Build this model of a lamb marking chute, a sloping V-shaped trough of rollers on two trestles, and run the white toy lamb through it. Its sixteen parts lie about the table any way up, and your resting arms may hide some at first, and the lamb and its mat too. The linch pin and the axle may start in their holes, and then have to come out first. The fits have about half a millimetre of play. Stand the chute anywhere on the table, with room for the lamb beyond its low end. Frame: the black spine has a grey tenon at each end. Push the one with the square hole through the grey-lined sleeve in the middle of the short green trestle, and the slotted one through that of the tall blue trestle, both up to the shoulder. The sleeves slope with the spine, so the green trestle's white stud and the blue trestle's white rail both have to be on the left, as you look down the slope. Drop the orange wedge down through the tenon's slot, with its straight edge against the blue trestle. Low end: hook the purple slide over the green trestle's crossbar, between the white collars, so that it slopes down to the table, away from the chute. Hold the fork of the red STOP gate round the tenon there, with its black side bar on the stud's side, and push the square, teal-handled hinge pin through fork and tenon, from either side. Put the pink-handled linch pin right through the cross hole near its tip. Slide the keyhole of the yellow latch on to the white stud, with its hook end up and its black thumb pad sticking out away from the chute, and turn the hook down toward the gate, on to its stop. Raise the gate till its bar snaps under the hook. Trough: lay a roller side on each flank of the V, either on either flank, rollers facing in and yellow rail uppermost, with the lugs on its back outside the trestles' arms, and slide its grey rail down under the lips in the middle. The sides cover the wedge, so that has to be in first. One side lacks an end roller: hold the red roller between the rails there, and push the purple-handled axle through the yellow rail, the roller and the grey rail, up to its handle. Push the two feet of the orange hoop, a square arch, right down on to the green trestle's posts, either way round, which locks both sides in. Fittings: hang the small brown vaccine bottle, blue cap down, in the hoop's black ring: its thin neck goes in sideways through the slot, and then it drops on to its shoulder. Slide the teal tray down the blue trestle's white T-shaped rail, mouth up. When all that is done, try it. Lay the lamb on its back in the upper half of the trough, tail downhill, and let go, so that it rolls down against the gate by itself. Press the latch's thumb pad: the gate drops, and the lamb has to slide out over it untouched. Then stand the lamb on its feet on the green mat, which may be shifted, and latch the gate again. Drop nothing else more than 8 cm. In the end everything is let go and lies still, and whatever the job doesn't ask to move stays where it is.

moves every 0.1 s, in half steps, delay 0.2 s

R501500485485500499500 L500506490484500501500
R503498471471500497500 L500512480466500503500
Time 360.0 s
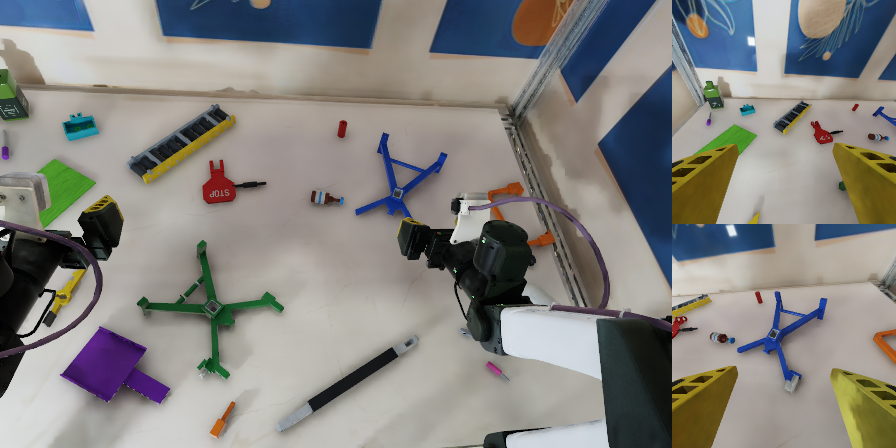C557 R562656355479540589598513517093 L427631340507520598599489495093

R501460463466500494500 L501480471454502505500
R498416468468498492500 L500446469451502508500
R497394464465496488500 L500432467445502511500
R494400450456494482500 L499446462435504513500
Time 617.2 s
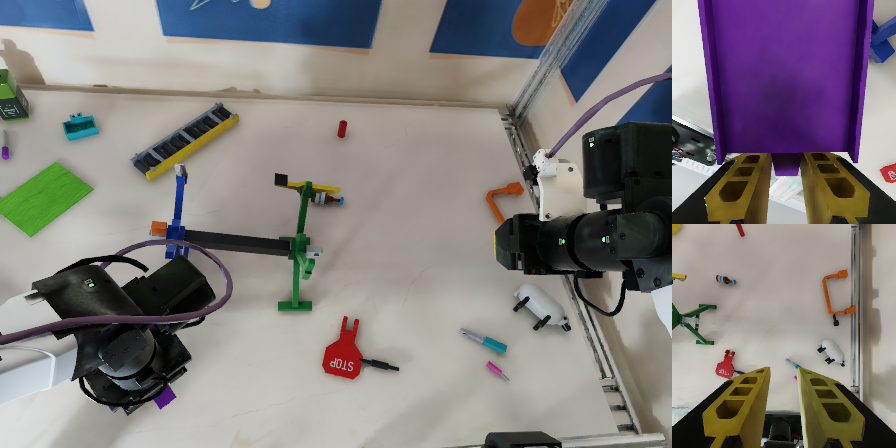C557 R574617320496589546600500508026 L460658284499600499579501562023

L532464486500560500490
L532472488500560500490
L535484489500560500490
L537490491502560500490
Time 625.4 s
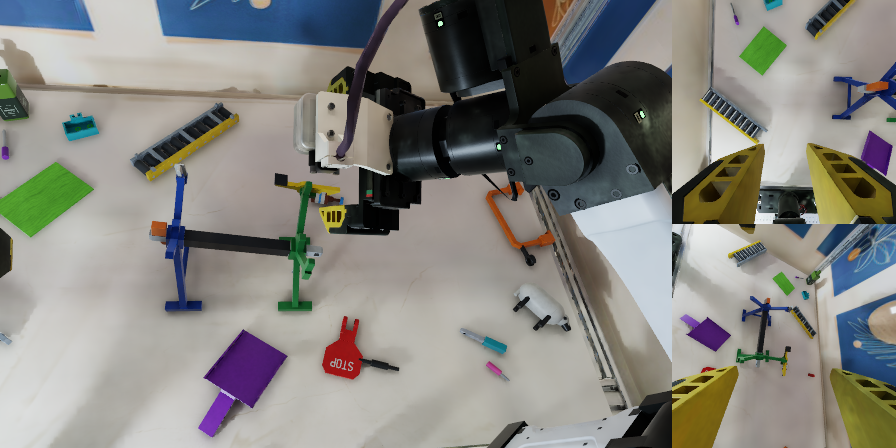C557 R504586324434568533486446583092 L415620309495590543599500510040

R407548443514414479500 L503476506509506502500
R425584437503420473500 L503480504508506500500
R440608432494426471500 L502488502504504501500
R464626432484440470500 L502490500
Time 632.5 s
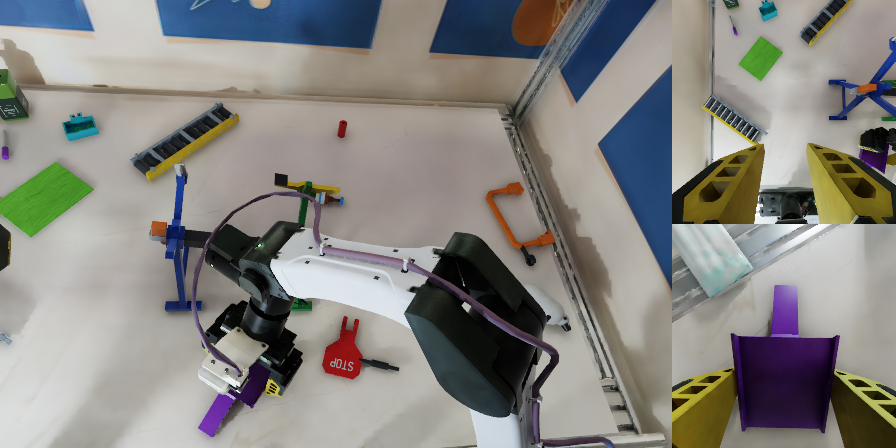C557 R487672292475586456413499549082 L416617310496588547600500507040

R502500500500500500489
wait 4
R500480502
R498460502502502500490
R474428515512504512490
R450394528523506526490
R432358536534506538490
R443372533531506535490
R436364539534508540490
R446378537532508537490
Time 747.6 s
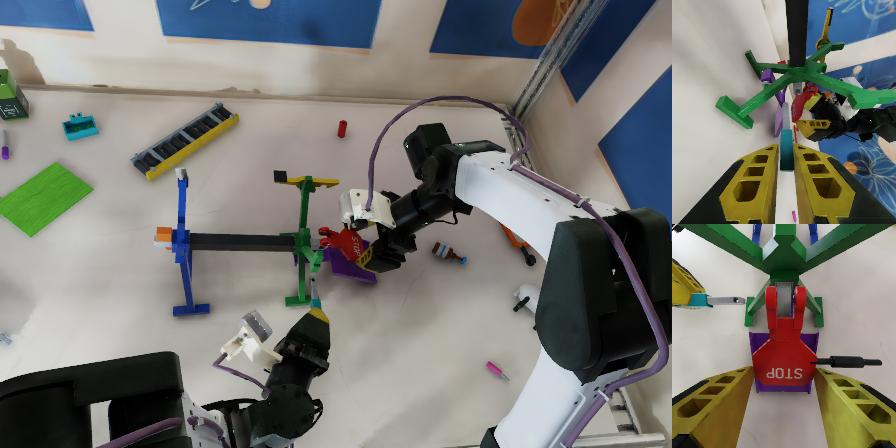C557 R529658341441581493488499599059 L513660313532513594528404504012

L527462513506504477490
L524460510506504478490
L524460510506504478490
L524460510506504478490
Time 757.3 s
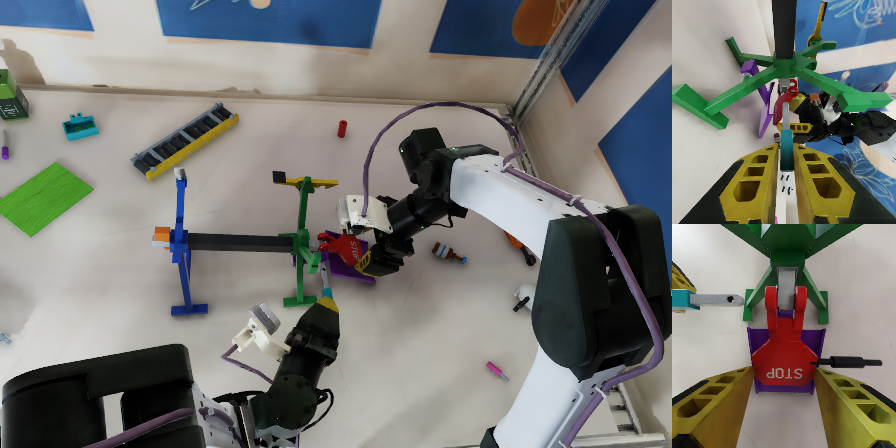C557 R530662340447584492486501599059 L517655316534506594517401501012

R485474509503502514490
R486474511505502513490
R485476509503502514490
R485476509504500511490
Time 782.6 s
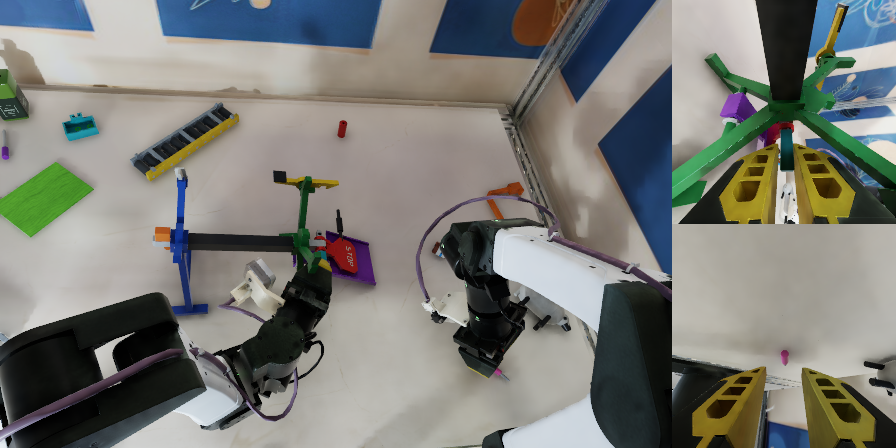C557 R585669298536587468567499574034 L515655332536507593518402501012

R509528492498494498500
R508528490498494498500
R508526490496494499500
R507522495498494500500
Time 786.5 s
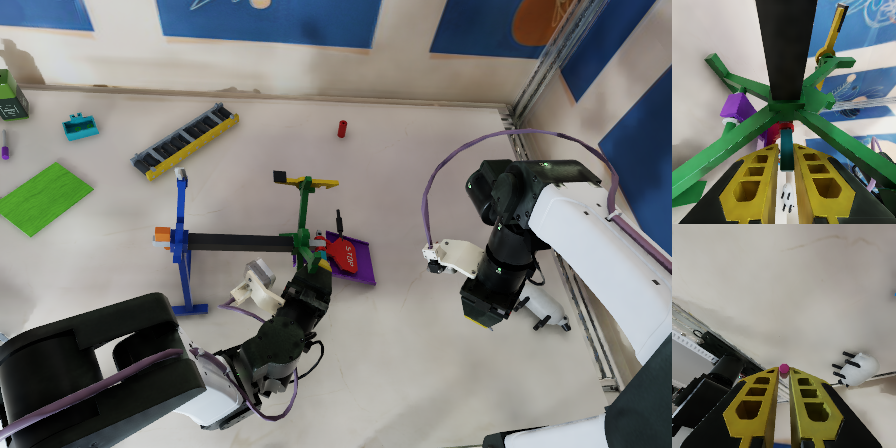C557 R571648309504598479558515580008 L515655332536507593518402501012

R431472562528492550493
R421470576534490559493
R413470586536488562493
R411472588535486565493
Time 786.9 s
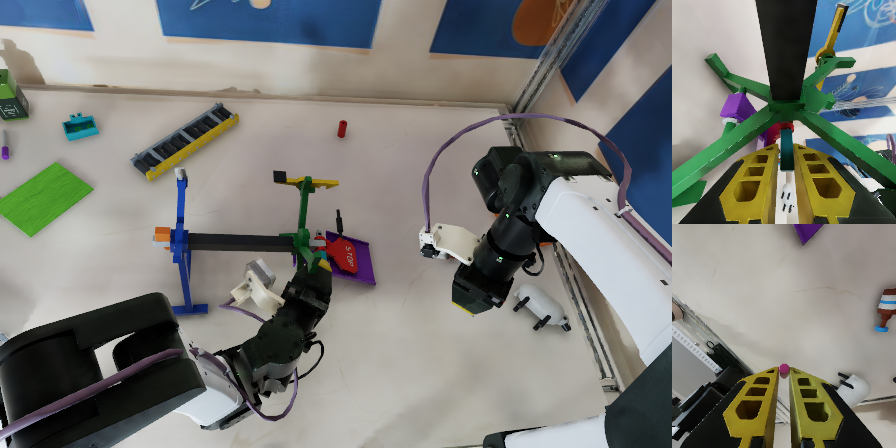C557 R564646315487598487552518584008 L515655332536507593518402501012

R410472591535486565493
R408466593537486566493
R408462593540486568493
R408458593540484568493
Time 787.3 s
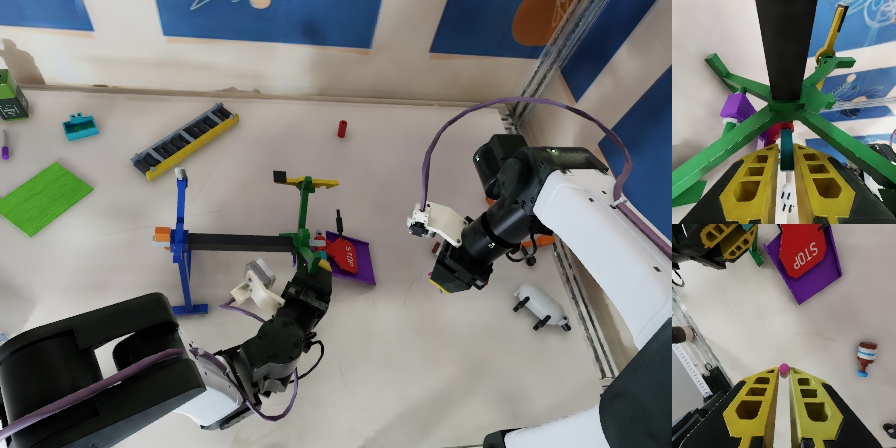C557 R554647324464593495542521588008 L515655332536507593518402501012

R408456591540484568493
R408454591540482568493
R409450589542482569493
R411450586542482569493
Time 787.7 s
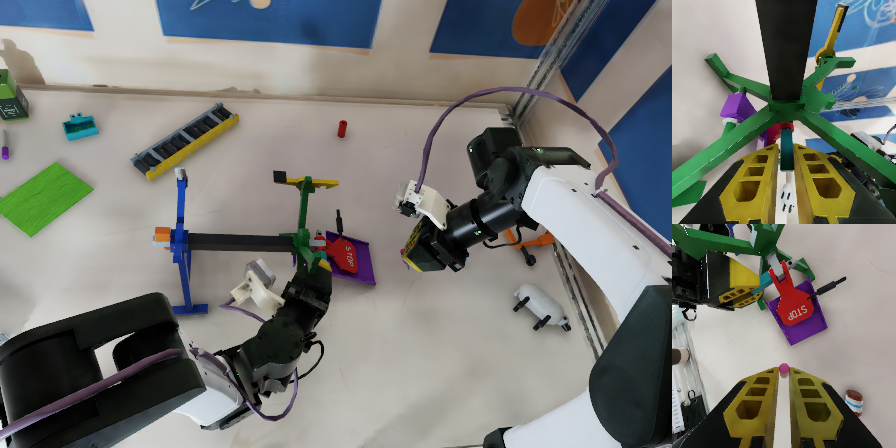C557 R544647334442581502531520593008 L515655332536507593518402501012

R414450584542482567493
R417458577539482566493
R420468568534480563493
R427480555529480556493
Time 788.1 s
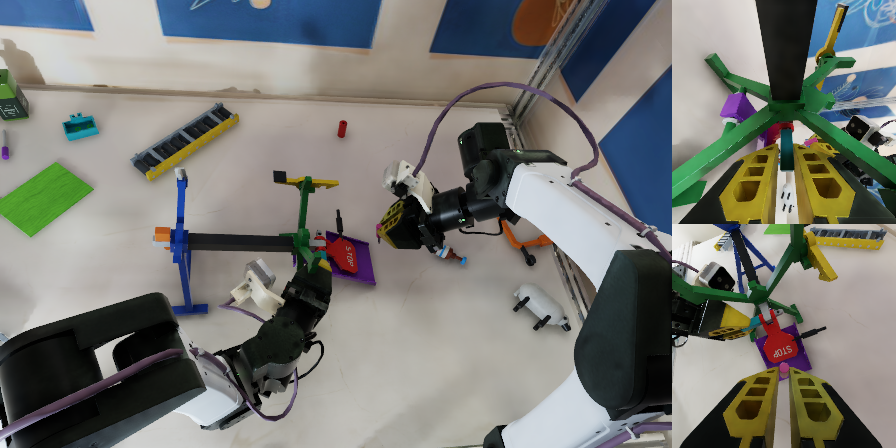C557 R534647344423564508522515597008 L515655332536507593518402501012

R439486542524482548493
R449486532520484541493
R458480524517488535493
R465480519514490530493
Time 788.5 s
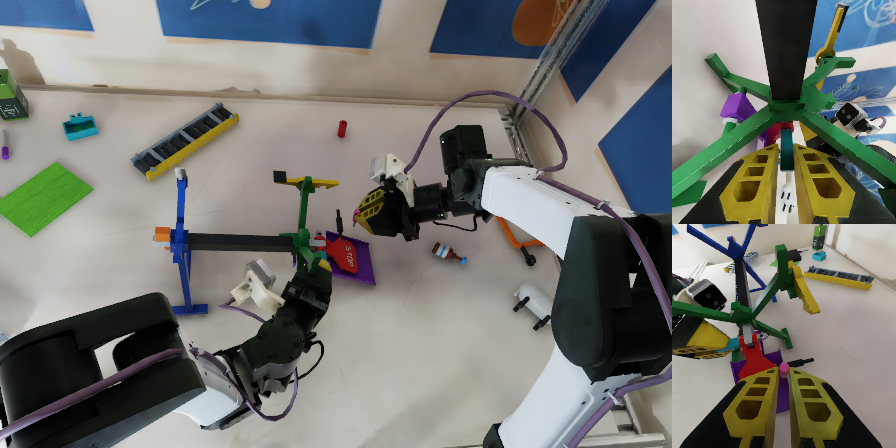C557 R527651352413549507513508599008 L515655332536507593518402501012

R470480512511490526493
R473484509509490525493
R477486507507490523493
R476488505504490522493
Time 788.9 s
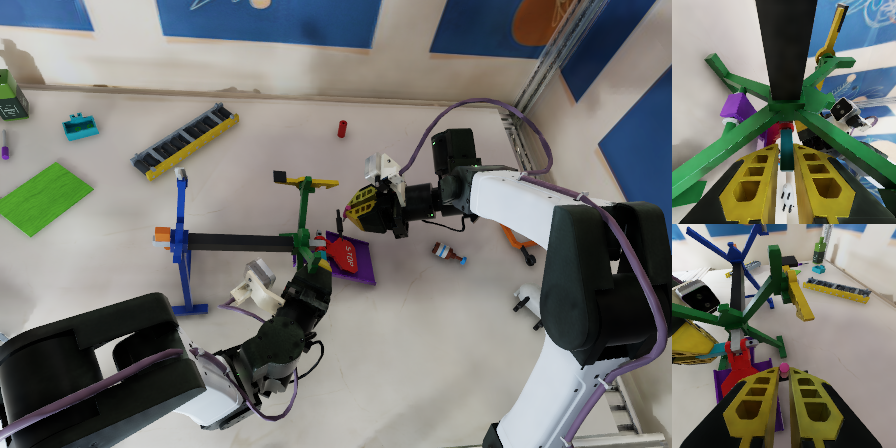C557 R524653354410543507510504599008 L515655332536507593518402501012

R476486505504492522493
R478484504506492519493
R482478503506492519493
R486476501503494518493
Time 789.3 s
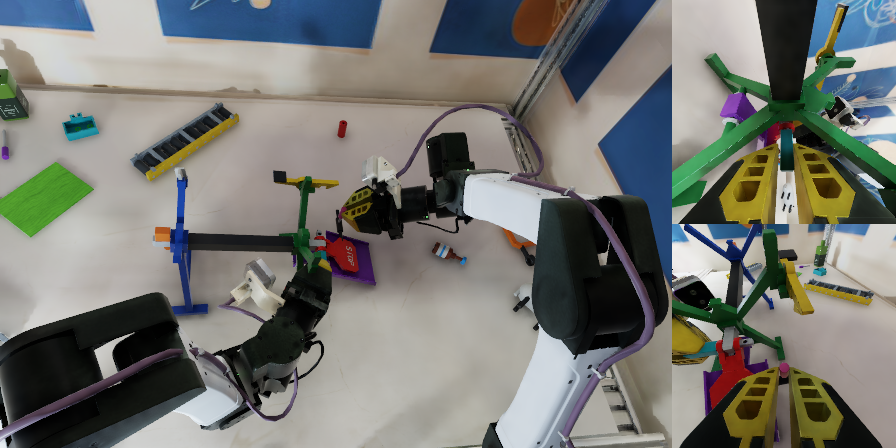C557 R522655355409541506508504600008 L515655332536507593518402501012

R485476499503494516493
R487476498503494516493
R487476496503494516493
R489478496501494514493
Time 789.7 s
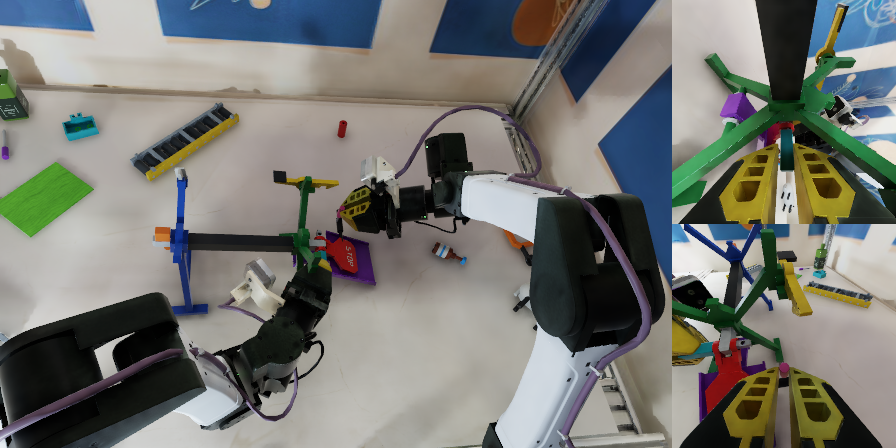C557 R522655356408540506508503600008 L515655332536507593518402501012

R491484496500496510493
R493490497499496506493
R498494498
hold
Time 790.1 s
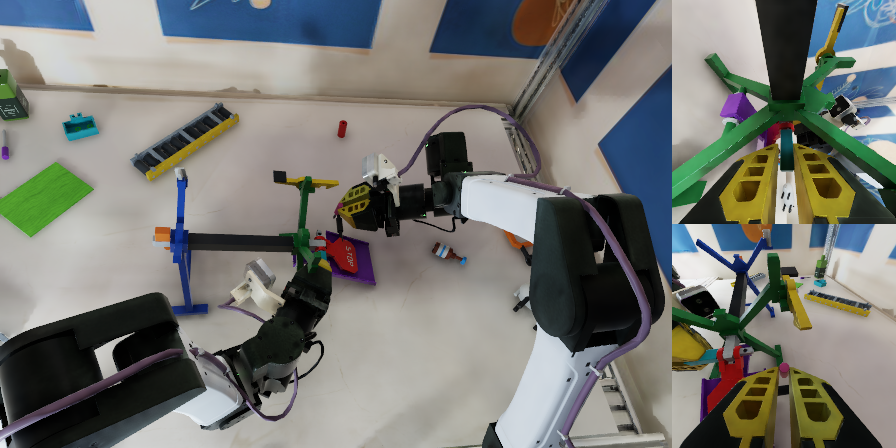C557 R521652355406534505506502600008 L515655332536507593518402501012

hold
hold
hold
R494486489500502500493
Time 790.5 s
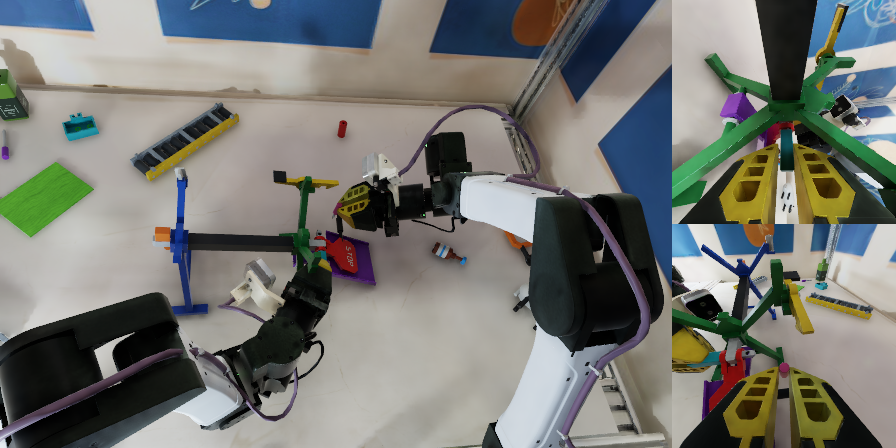C557 R520652355406533504505503600008 L515655332536507593518402501012

R488474478
R480462459
R478442449506504499493
R482436461512504500493
R490444478514506499493
R495464493510506498493
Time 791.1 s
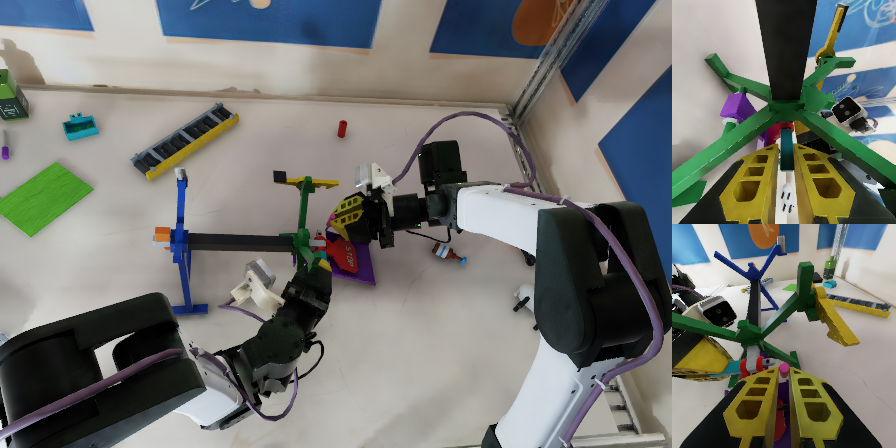C557 R516649346406533500503507600008 L515655332536507593518402501012

R497478494507508497493
R499480496507506497493
R499484494509506496493
R500486498512506498493
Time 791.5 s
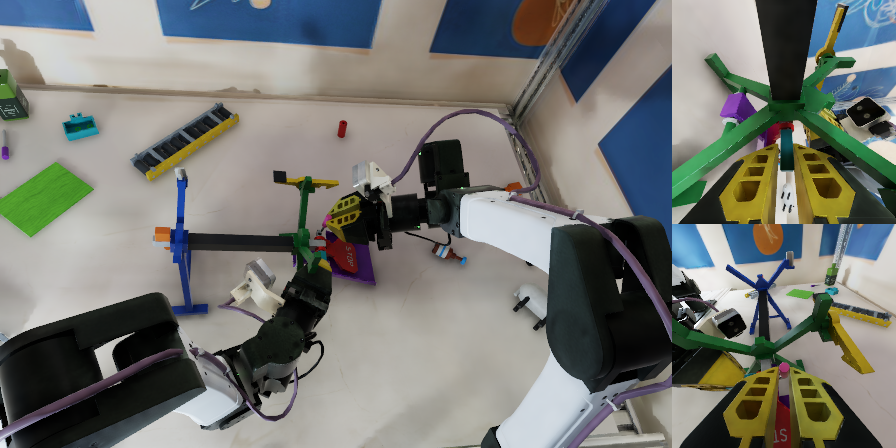C557 R515647344405532501503508600008 L515655332536507593518402501012

R497492496511506496493
R498488500511506496493
R500486502509506496493
R502486502509506496493
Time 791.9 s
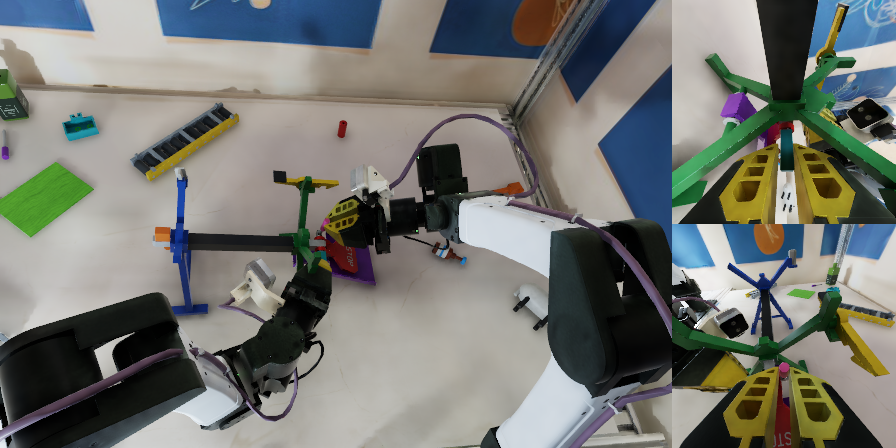C557 R514647343405532501503507600008 L515655332536507593518402501012

R502484502510504498493
R502484500509504496493
R502484502507504497493
R502484502508504498493
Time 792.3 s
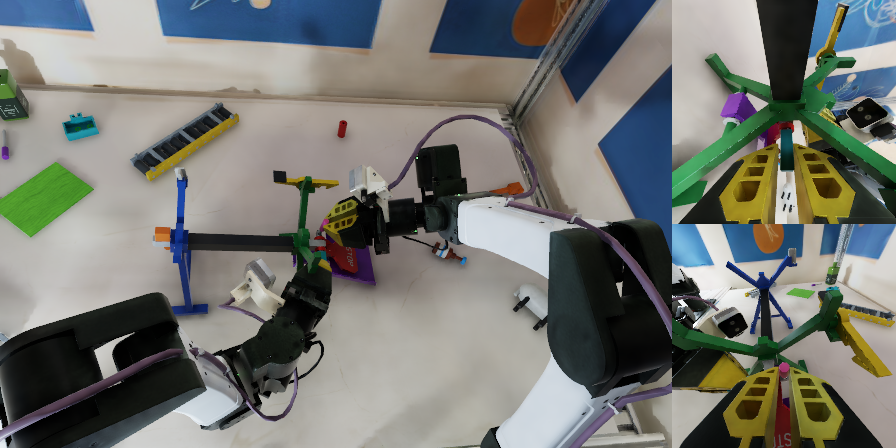C557 R514647343406533502504506600008 L515655332536507593518402501012

R502490502506504499493
hold
hold
hold
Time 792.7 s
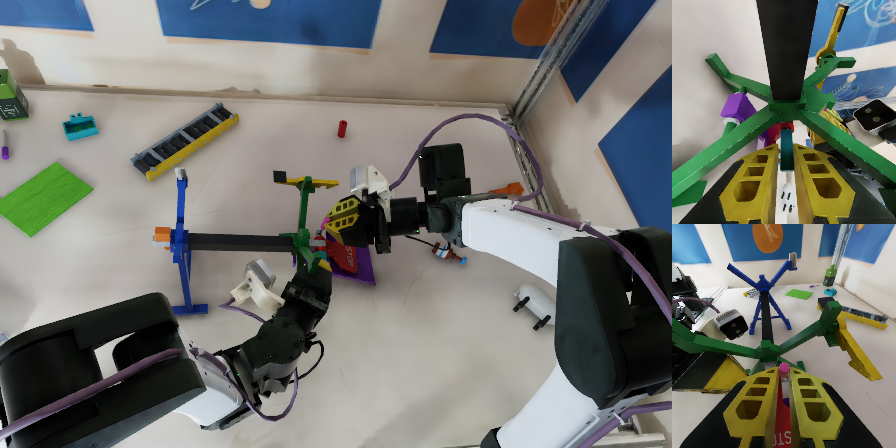C557 R515646343406533504505503600008 L515655332536507593518402501012

hold
hold
hold
hold
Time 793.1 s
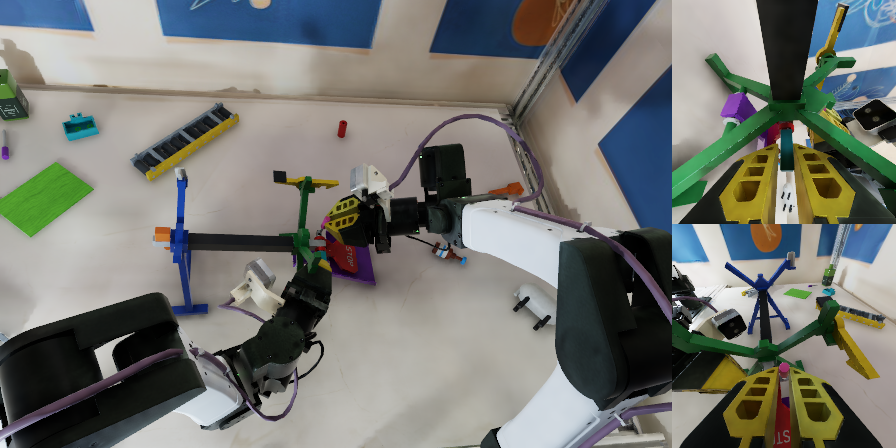C557 R515646343406534505506503600008 L515655332536507593518402501012

R500500500
R500502500
R500504500
R500506502
R500508500
R500510500
R500512500498500502493
R500512500
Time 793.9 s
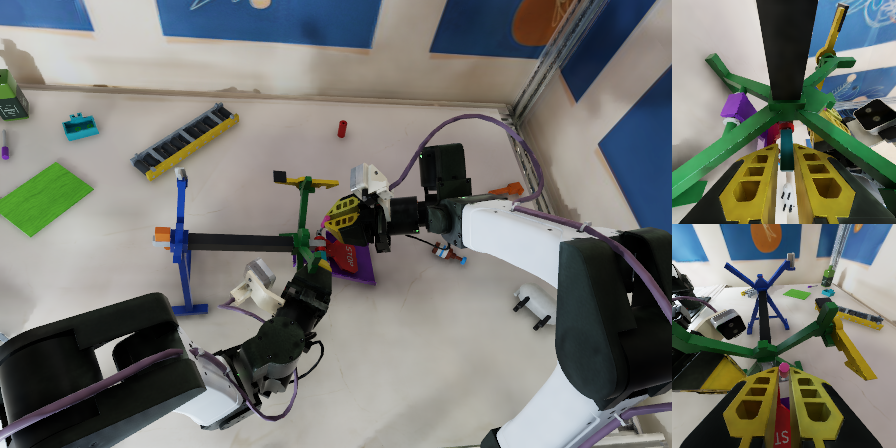C557 R515645344406533505506502600008 L515655332536507593518402501012

R500514500
R498512500
R498514500
R500516500
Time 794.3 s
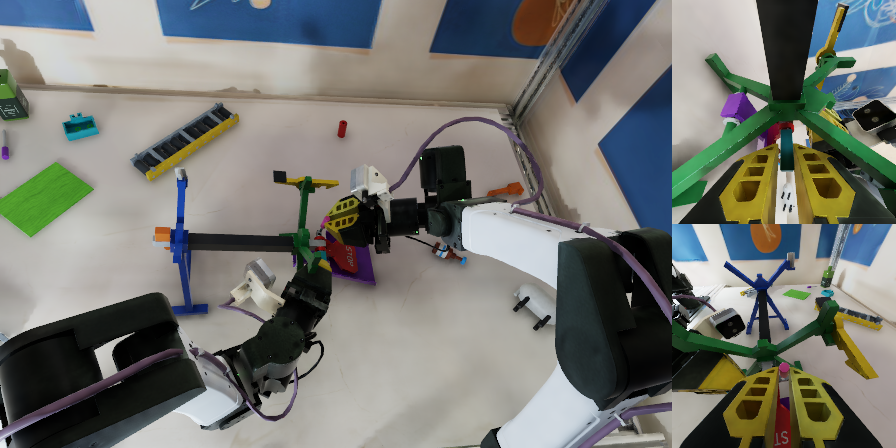C557 R515646344406533506506501600008 L515655332536507593518402501012

R500518498
R499522496494498501493
R499522496494498499493
R500520498494498499493
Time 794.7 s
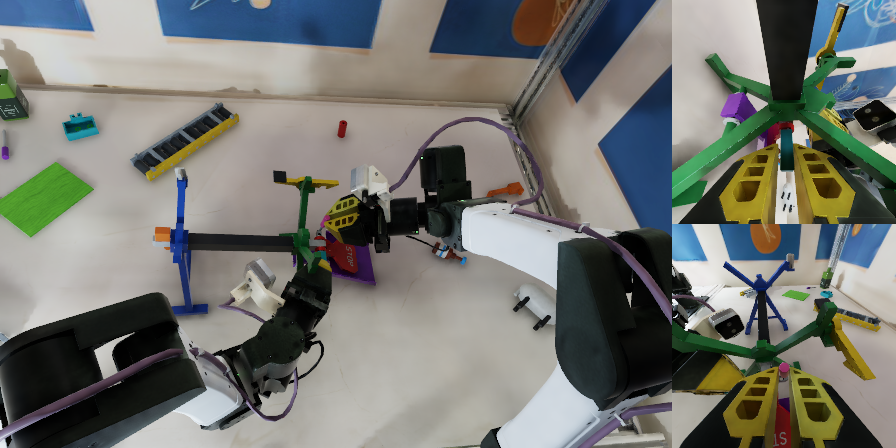C557 R515646344406532506506500600008 L515655332536507593518402501012

R500518498494498499493
R498518498494498499493
R498518498494498499493
R500518498494498499493
R500516498494498501493
R500510498
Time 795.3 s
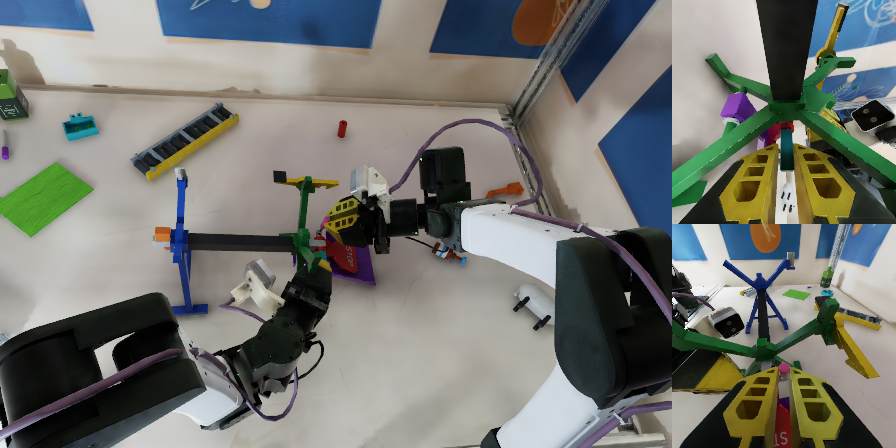C557 R515647344406533506506501600008 L515655332536507593518402501012

R500508500
hold
hold
hold
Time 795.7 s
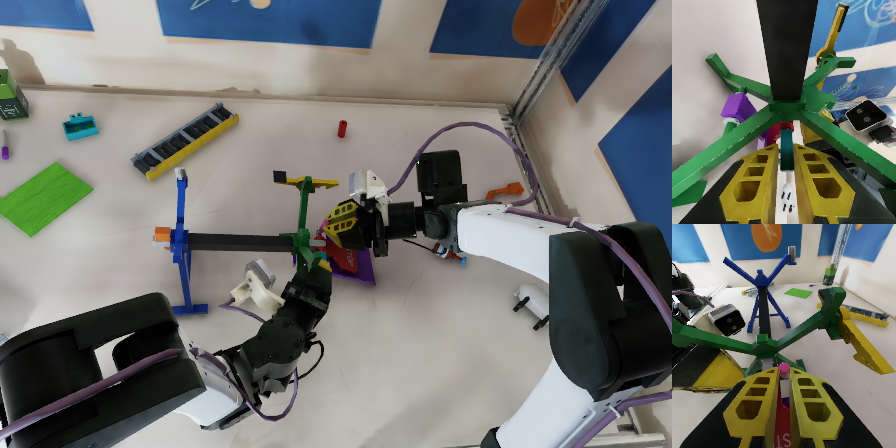C557 R514648343405532504505503600008 L515655332536507593518402501012

R500500500502500498493
R500502500503498493493
R498506502
R497506505504500497493
R497514505
R496516503
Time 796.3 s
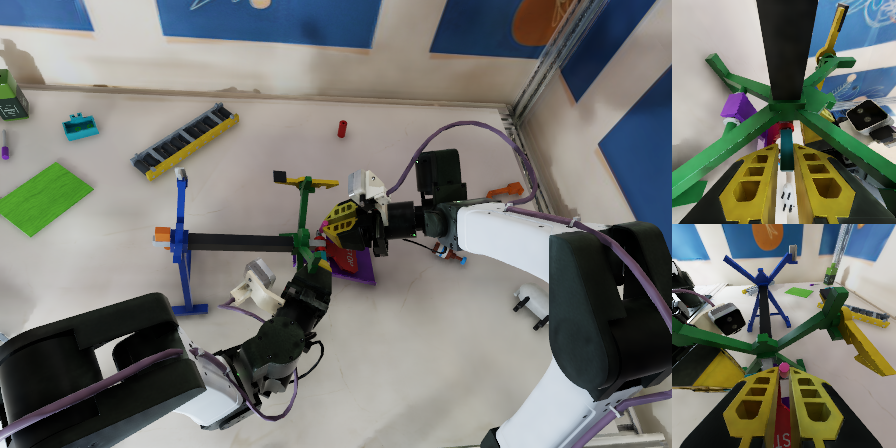C557 R514649343406533503505503600008 L515655332536507593518402501012

R496516503
R498512500502500498493
R498510500
R498508500
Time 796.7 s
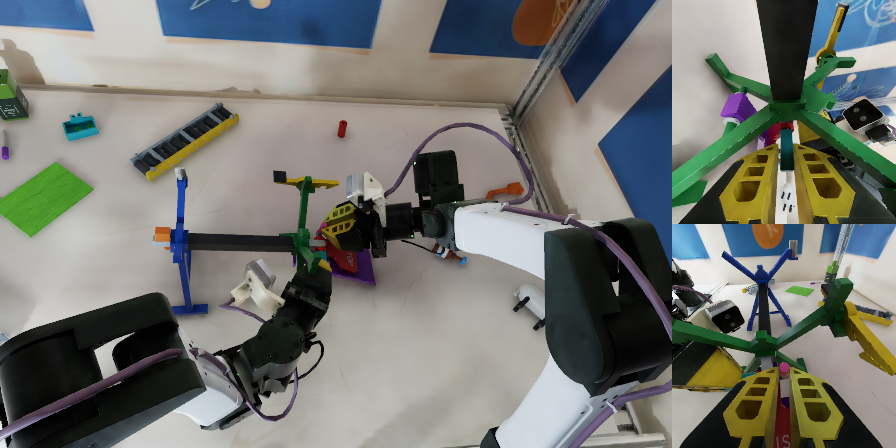C557 R514650343406533503504503600008 L515655332537507593518402501012

R498506500
R500506500
R500506500
R500506500
R500504500
R500504500
hold
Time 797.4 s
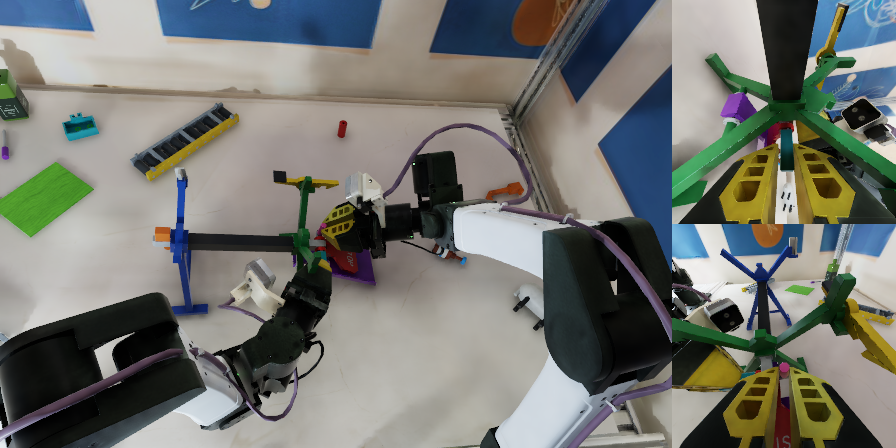C557 R514651343406534503504503600008 L515655332537507593518402501012

hold
hold
hold
hold
R500500500500500500518 L500500500500500500514
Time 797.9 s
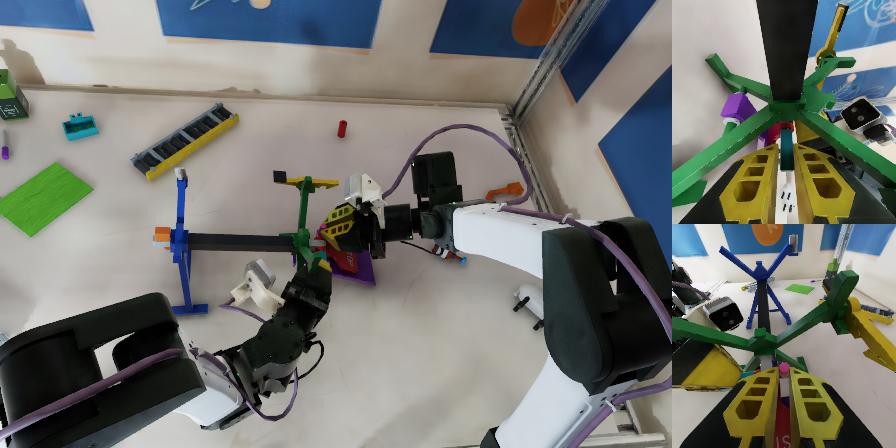C557 R514651343406534503505503600008 L515655332536507593518402501012

R500500500500502500518 L500500500500500500509
R500500500500500500514 L500500500500500500507
hold
hold
hold
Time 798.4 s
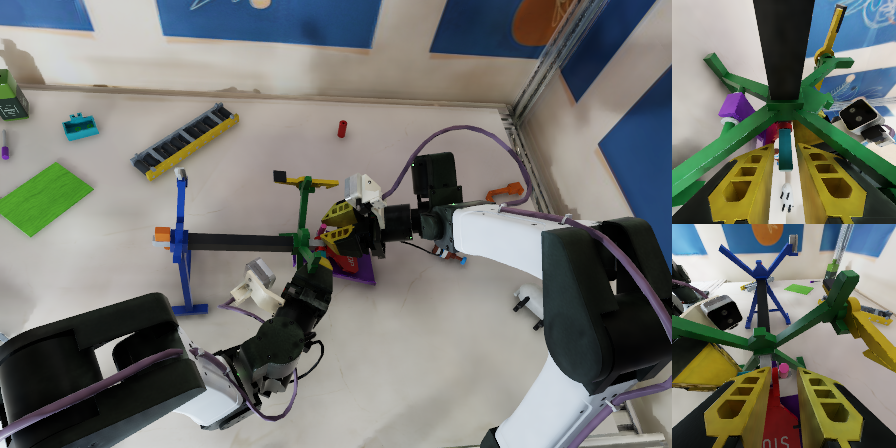C557 R514651344406534504505502600024 L515655332537507593517401501020

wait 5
R520496508498504500500 L494498479500498498500
R540490517500508498500 L488494460501494496500
R547490544501518496500 L482496447500492498500
R549490572501528496500 L482498440500492498500
R537486589506532497500 L479500445500492500500
R531490598506536497500 L459502445499490506500
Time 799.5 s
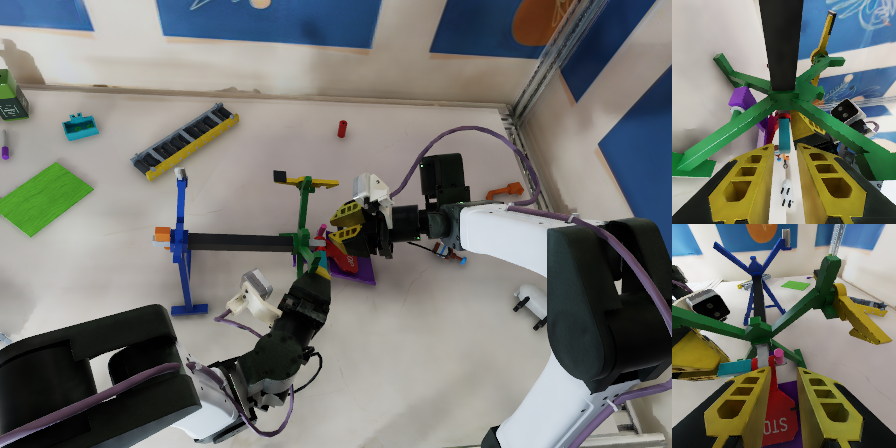C557 R519652347407537509511504599024 L514654325535507593518402500020

R528492605506540497500 L444502440499490515500
R529490610506542497500 L431502436499490518500
R524482591508534498500 L449502455499492516500
R525484597510534498500 L452514462498492521500
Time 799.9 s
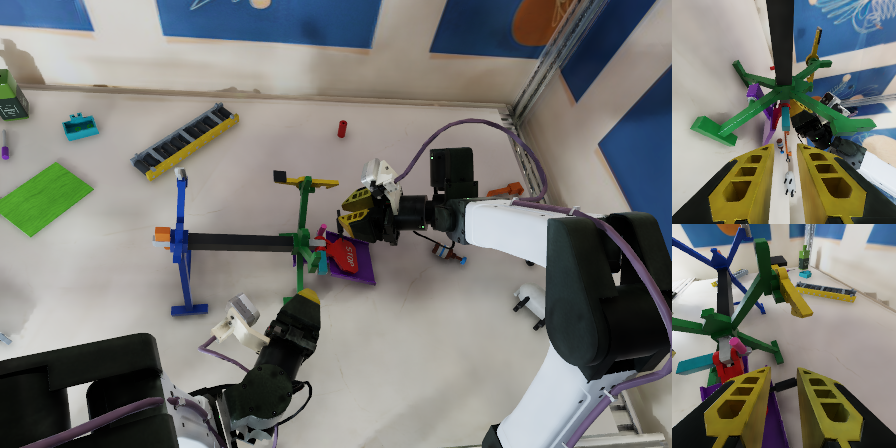C557 R523655357411541522527506596024 L507653315533508594521402501020

R524488605508538498500 L455520466497494525500
R526492615508540498500 L452528460495496529500
R524492603508536498500 L437536459491498540500
R519488590510532498500 L425542459489500551500
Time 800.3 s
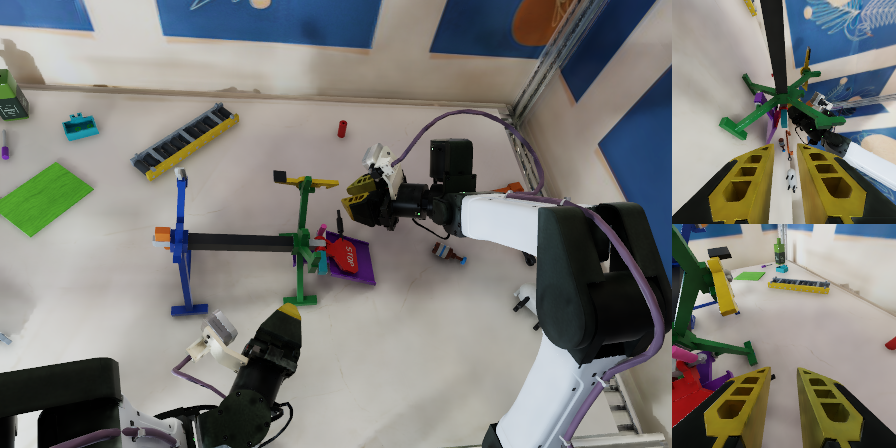C557 R525658369418545535542507590024 L500651308531510595526404502020

R514480573512524500500 L429544469489500549500
R517480576510528500500 L429546479487502551500
R521484586510532500500 L427552490484504554500
R522488604510538498500 L423550492482506554500
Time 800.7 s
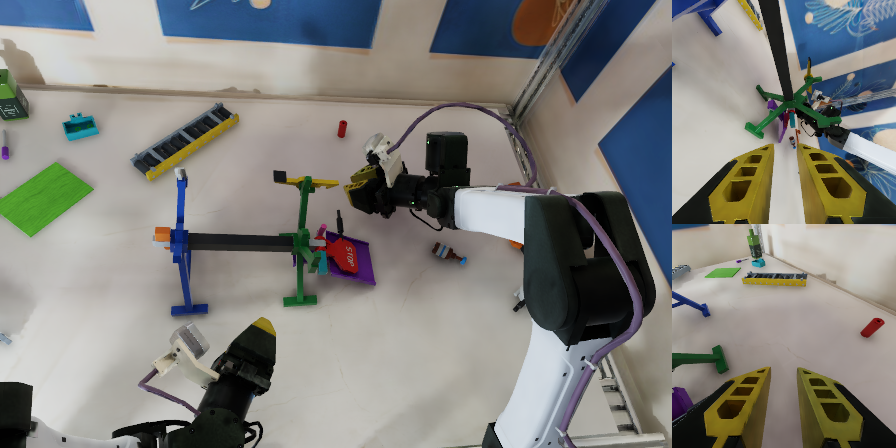C557 R527660376422547542551507586024 L492651304530516594538407504020

R524490615509542496500 L427550494480508553500
R522488612510542498500 L439558491480508553500
R517486611510540498500 L429558500476512554500
R513488610510538498500 L416554508474514556500
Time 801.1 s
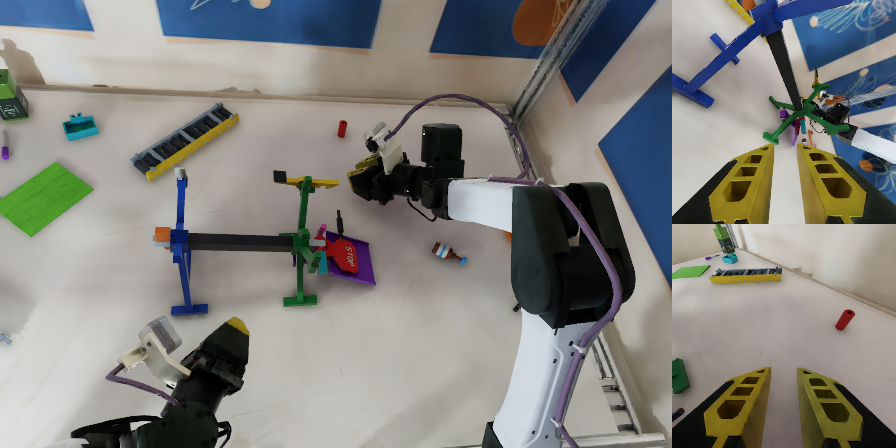C557 R530664388432551553564505576024 L482650304527524593550414508020

R510486606510536498500 L412546511473516552500
R507490598510532498500 L423540513473518550500
R505494589508530500500 L429544514471520548500
R502498585506528501500 L432542517472520546500
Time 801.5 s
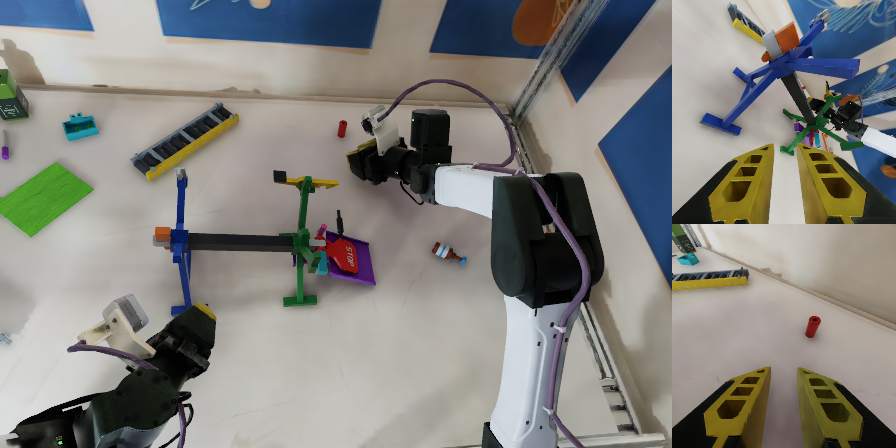C557 R530665402442551563575502567024 L469648309524533591560421513020

R504494560504522501500 L441528524475520539500
R505488538504516501500 L450514528478520535500
R507482523505512503500 L453502533481518530500
R506478521507508503500 L470500524484518523500
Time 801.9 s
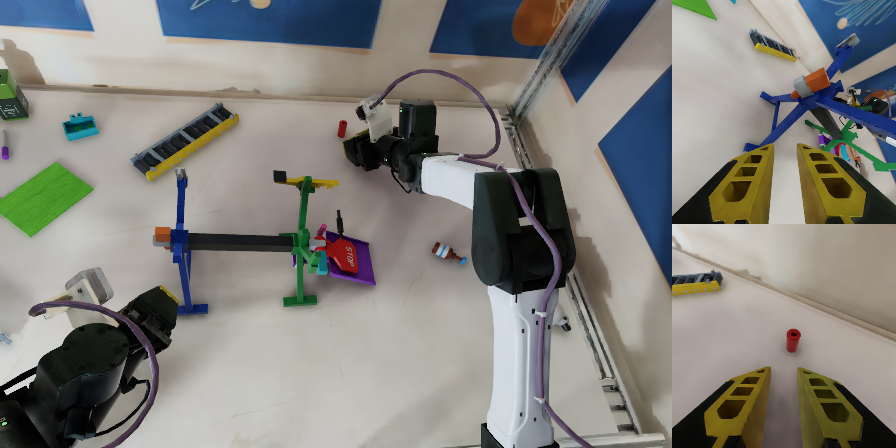C557 R530668410448552568580501560024 L454650315517544588572434519020

R504476522507508503500 L468502524484516523500
R502476520509506502500 L461502530484514523500
R501478518507506503500 L444500539485508525500
R500486512507504503500 L459504530486508521500
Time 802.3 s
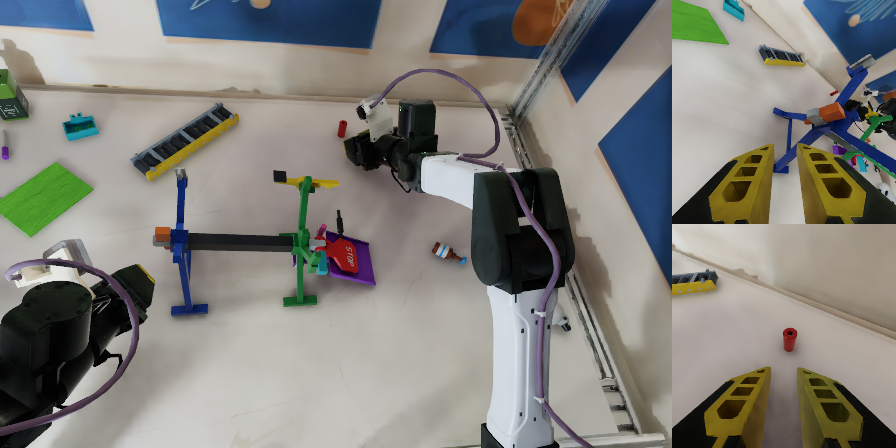C557 R531667411450552569581500558024 L445647321513550586579442521020

R500490508 L463504530484510521500
R497492507 L455504533482510522500
R497492507 L439500542482504524500
R497494505 L453502533486506521500
